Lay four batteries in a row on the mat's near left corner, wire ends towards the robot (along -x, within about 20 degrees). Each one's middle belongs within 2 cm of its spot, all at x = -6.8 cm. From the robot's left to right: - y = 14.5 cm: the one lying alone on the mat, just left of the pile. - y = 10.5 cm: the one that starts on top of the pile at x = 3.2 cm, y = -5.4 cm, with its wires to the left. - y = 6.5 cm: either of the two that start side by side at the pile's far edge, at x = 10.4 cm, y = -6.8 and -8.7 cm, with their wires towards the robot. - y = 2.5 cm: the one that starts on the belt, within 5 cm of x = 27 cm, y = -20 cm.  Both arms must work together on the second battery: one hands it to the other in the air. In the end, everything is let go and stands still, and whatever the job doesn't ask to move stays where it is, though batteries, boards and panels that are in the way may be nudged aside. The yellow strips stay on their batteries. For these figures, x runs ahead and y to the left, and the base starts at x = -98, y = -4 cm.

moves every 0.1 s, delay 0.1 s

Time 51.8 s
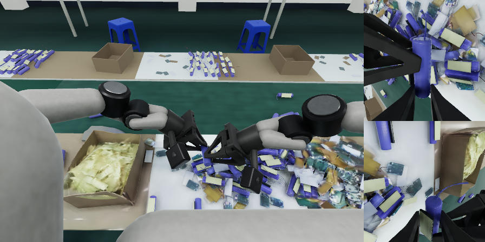C546 R517596315427569505431427500024e612520270 L516597324573568494432572488018e419529280

R500499501500500500514 L501498500500500500495
R500499501500500500509 L501498500500500500505
R500499500500500500505 L501498500
hold
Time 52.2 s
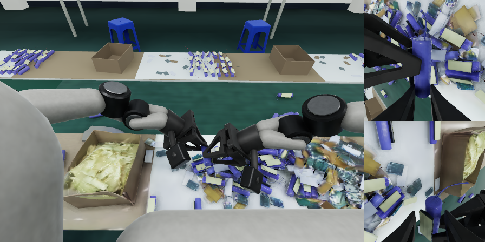C546 R517596315427569505431427500034e612520270 L516597324573568494432572488018e419529280

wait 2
R510490500
R520481499
R526480505500499496500 L491492500
R526483512501498492500 L483485500
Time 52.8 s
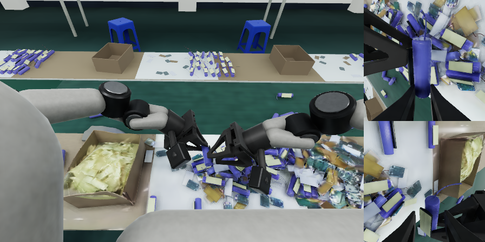C546 R520592313427568503432427500033e612518268 L516596324573568493432572488018e419528280

R518502526501492481500 L473495489502501511500
R512518537501487472500 L470509478503502521500
R502523543501483469500 L466520464504505529500
R498522539500481469500 L461526462505505533500
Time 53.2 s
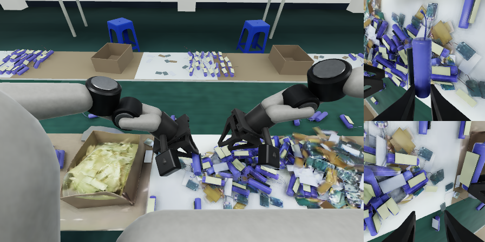C546 R528595324449586495415449490033e608517276 L507597316560580491420559491018e417522274

R499523542500482469500 L462526463506504533500
R498521542500482469500 L465526466506504531500
R497523534501485475500 L477527482504502519500
R495524525501488482500 L490528497502500508500
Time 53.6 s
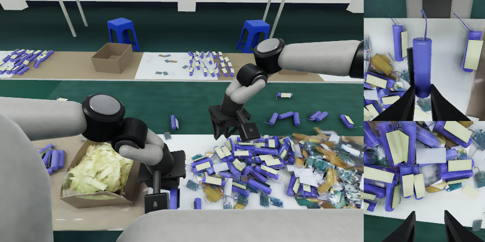C546 R530605340491599487406488469033e589522298 L494609299521598493402521500018e416516268

R498529512500493490500 L495518504
R502534506500498495500 L497508501
R502522499 L497502502
R503508501 L497501503e503494501
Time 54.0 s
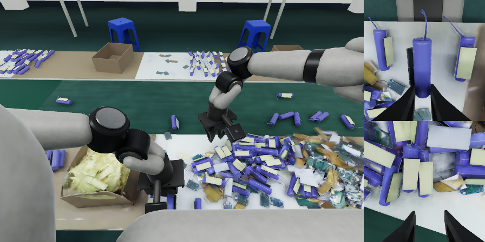C546 R529616345506599487408500460033e578529305 L493614299517598494401517500018e416519270

L497501502e503494501
R501497503 L497499505
R501498503 L498499505
R501498503 L499500503
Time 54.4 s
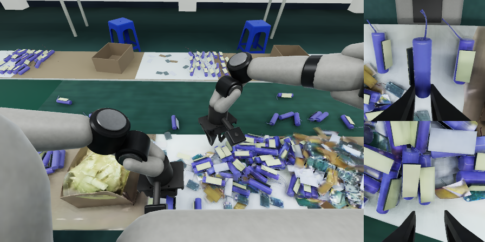C546 R529618344506599486408500461033e578531305 L492615299516598494401517500018e417518270

R501498502
R501498502
R501498501
hold
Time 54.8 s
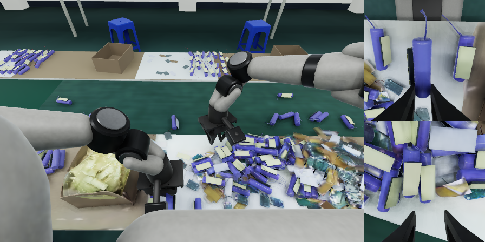C546 R529618345506599486408500461033e578530305 L492615300516599495401516500018e417518270

hold
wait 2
R497506502500498500500 L499503500
R494512504500495500500 L499507501
R493516501499496501500 L499512501
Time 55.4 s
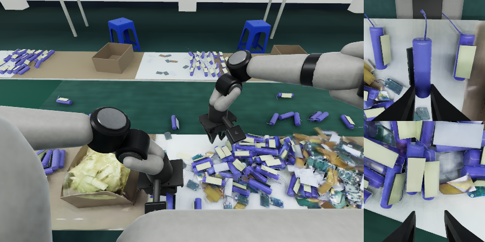C546 R529618347507599489409502459033e578531306 L492615301516599495401516500018e417518271

R495519494 L500514499
R499517494 L500513498
R500514496 L500510498
R501509494 L500509498
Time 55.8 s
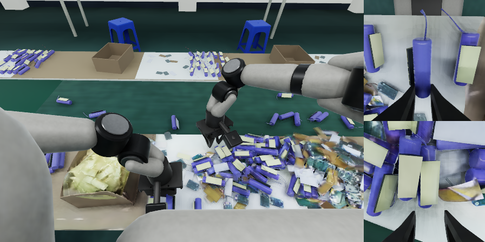C546 R528624346507599488410501456033e576536306 L492620301516599495401516500018e417521273

R501505492 L500510498
R501502491 L500510498
R505502490 L500510498e503502506
R505501492 L501506497e503499505
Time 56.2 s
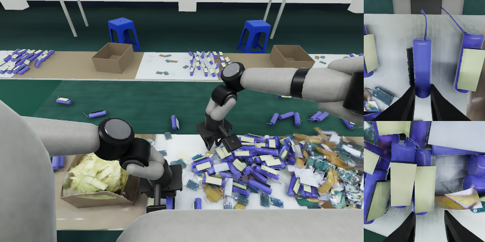C546 R528626344507599488410501456033e577537306 L492623301516599495401516499018e418523274

R502500493
R501501495499500500495 L500500501500500499514
R501501495499500500495 L499501500499500499510
R501501496499500500491 L499501499499500500506
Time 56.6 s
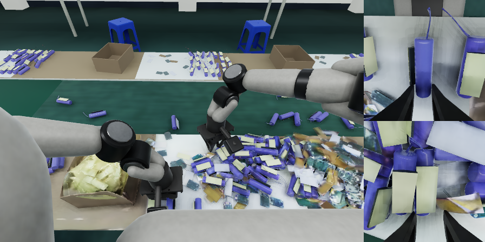C546 R529626343507599488410501456030e579537305 L492624301517598495401517499024e418522275

R501501496499500501491
R500500497499500501491 L501499498
R500499499500500500491 L501499498
R499499500500500500491
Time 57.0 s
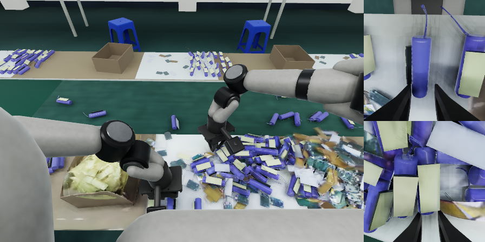C546 R529626343506599488410500456017e579537305 L492625301517598495401517499027e418523275

R499499499500500500494
hold
hold
hold
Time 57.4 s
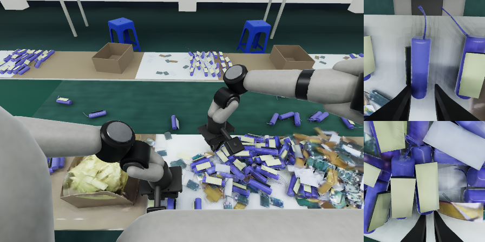C546 R529626342506599488410500456009e579537305 L492625301517598495401517499027e418522275

hold
R495496504 L498486501
R489492508 L495474501
R491477508 L490463504501501501500
R494462505 L485460509502501502500
